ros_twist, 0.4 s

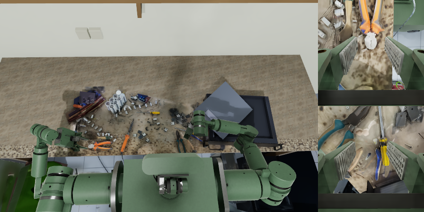R 322 -177 72, -1 0 -100, 87 -49 -1, 51. L 261 478 86, 0 -34 -94, -100 0 0, 45. Camera -2 45 1283, 39 -3 -92, -2 -100 2

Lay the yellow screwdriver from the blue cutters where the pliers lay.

right_twist: {linear: {x: 0.052, y: -0.026, z: 0.007}, angular: {x: 0.00, y: -0.02, z: 0.51}}
right_gripper: {position: 0.046}
left_twist: {linear: {x: 0.000, y: 0.000, z: 0.000}, angular: {x: 0.00, y: 0.00, z: 0.00}}
left_gripper: {position: 0.046}
